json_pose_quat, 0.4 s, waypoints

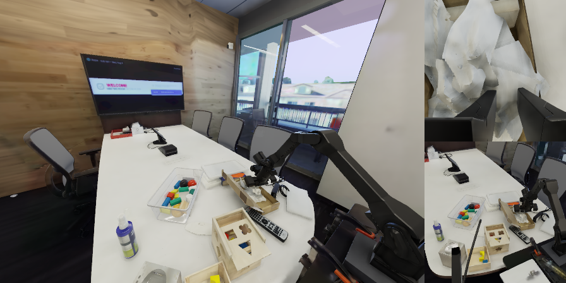R 497 -127 57, 40 -15 -90, -34 -94 1, 14. Camera 89 495 598, 77 -53 -35, -56 -82 2
{"arm": {"position": [0.497, -0.127, 0.057], "rotation": [0.042, 0.961, -0.170, 0.216], "gripper": 0.014}}

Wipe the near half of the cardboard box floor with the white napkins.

{"arm": {"position": [0.472, -0.122, 0.057], "rotation": [0.042, 0.961, -0.168, 0.217], "gripper": 0.000}}
